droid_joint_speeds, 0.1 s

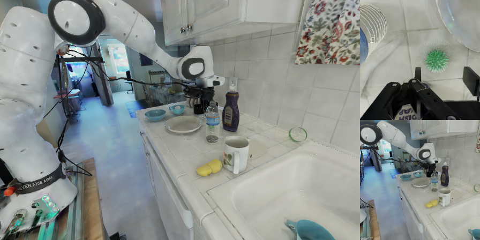R joints -7 30 4 -94 -4 133 11, 720 -49 78, 15 -3 -99, 20 98 0, 60. Camera 217 -602 376, 46 80 -38, 85 -52 -7

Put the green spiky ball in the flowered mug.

[0.00, 0.00, 0.00, 0.00, 0.00, 0.00, 0.00, 0.32]
